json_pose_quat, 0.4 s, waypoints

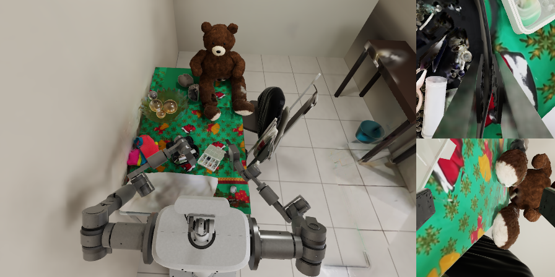R 688 -130 86, 89 31 -34, 32 12 94, 94. L 591 117 34, 12 -17 -98, -82 -58 0, 6. Camera -150 -16 1395, 57 2 -82, 5 -100 2
{"right": {"position": [0.688, -0.130, 0.086], "rotation": [0.335, 0.472, 0.668, 0.468], "gripper": 0.094}, "left": {"position": [0.591, 0.117, 0.034], "rotation": [0.049, 0.883, -0.458, 0.093], "gripper": 0.006}}

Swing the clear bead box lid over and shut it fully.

{"right": {"rotation": [0.335, 0.471, 0.669, 0.468]}, "left": {"position": [0.595, 0.122, 0.034], "rotation": [0.051, 0.877, -0.469, 0.092], "gripper": 0.003}}
